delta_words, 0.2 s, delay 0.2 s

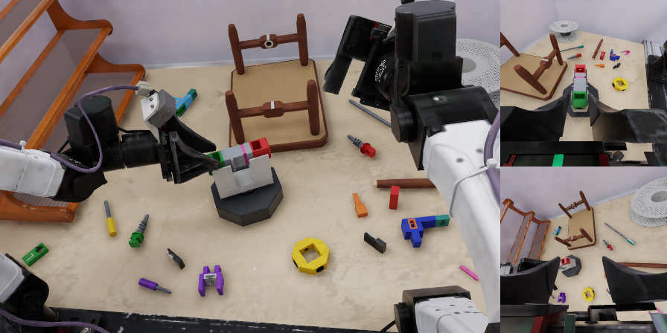R 96 426 547, -15 32 94, 90 44 -1, 88. L -157 556 561, 95 18 25, 25 1 -97, 41. Camera 701, -12 73 68, 99 16 0

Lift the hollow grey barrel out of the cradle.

L right 1 near 2 cw 1 close 27
